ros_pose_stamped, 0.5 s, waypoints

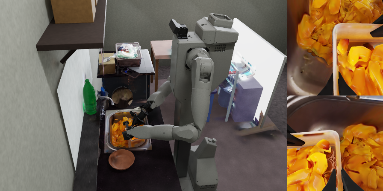R 443 26 44, 66 28 -69, 28 -95 -11, 7. L 484 113 30, 9 -64 -76, -96 -26 10, 4. Camera 509 1586 1419, -8 -82 -56, -100 10 0
right_pose: {position: {x: 0.4432, y: 0.0260, z: 0.0444}, orientation: {x: -0.913, y: -0.112, z: -0.376, w: 0.108}}
right_gripper: {position: 0.0066}
left_pose: {position: {x: 0.4836, y: 0.1128, z: 0.0298}, orientation: {x: 0.758, y: -0.555, z: 0.241, w: 0.245}}
left_gripper: {position: 0.0042}

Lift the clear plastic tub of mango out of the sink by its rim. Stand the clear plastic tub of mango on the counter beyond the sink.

right_pose: {position: {x: 0.4393, y: 0.0242, z: 0.0821}, orientation: {x: -0.915, y: -0.117, z: -0.371, w: 0.108}}
right_gripper: {position: 0.0000}
left_pose: {position: {x: 0.4823, y: 0.1115, z: 0.0669}, orientation: {x: 0.758, y: -0.555, z: 0.242, w: 0.243}}
left_gripper: {position: 0.0000}
